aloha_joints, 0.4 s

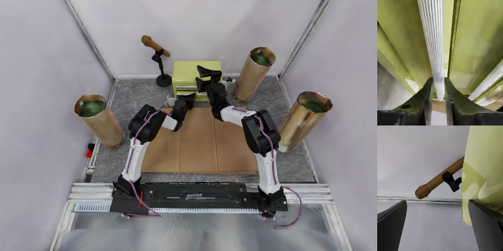R joints 30 128 86 49 14 91, 563 21 231, 95 29 11, 8 9 -99, 83. L joints -27 134 68 57 -17 -92, 548 51 69, 98 -16 -15, 15 -2 99, 13. Camera -98 6 853, 49 7 -87, 8 -100 -3
[-0.464, 2.340, 1.195, 0.993, -0.291, -1.609, 0.15, 0.525, 2.241, 1.502, 0.849, 0.245, 1.591, 0.98]

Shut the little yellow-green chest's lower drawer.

[-0.467, 2.342, 1.199, 0.996, -0.319, -1.617, 0.00, 0.520, 2.280, 1.529, 0.771, 0.236, 1.586, 0.99]
